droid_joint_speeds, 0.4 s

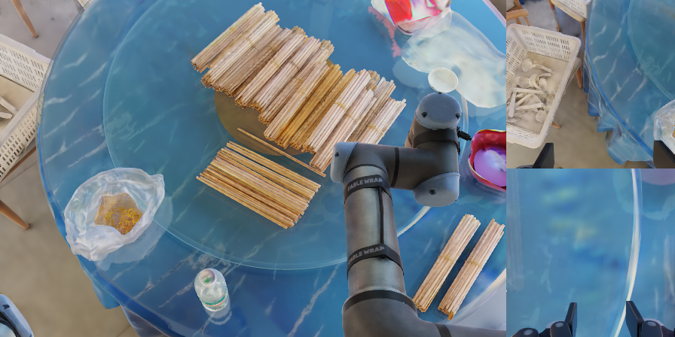R joints -86 -109 -97 -65 85 30, 597 -504 109, -1 -10 -100, -44 -89 9, 48. L joints -44 -52 -111 -85 70 42, 374 455 405, 49 3 -87, 0 -100 -3, 88. Camera 61 -241 1223, 41 8 -91, 19 -98 0

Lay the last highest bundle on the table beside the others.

[0.25, -0.44, 0.77, -0.40, -0.06, 0.23, 0.45, 0.00, 0.00, 0.00, 0.00, 0.00, 0.00, 0.00]
